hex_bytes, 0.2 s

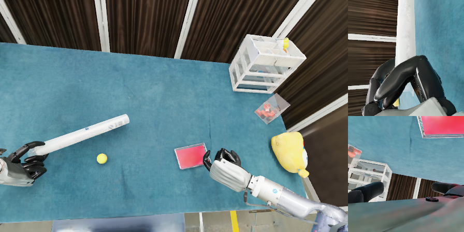R 269 595 208, 19 62 76, -97 23 6, 64, tips -9 90 123, -20 142 139, -23 80 86, -37 79 75, -49 78 59. L -278 671 213, 23 26 94, 6 96 -28, 35, tips 25 91 113, 45 123 134, 40 80 83, 47 80 63, 64 78 55. Camera 753, 17 86 47, 98 -19 0

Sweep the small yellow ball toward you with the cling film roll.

80080080080080080058180080080080080080080080080080080080080080080085384F7D372D6E1672FFF800800800800800800800800800800800800800800800
